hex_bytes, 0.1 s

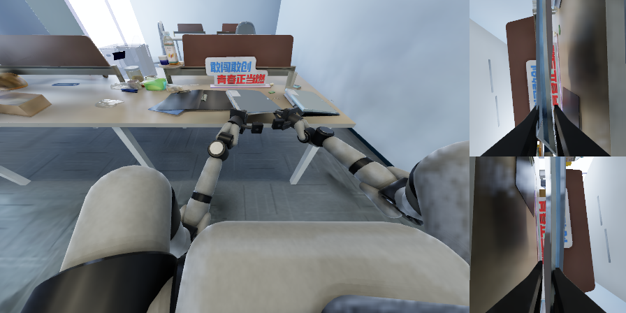R 201 309 608, -59 -1 81, 6 -100 4, 8. L 45 295 560, 39 4 92, -7 100 -2, 15. Base. Camera 383, 0 72 69, 100 0 0

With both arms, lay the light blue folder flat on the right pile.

7CF7F97F17EF803808FFF82C8038117F77E67FEFFF800800800
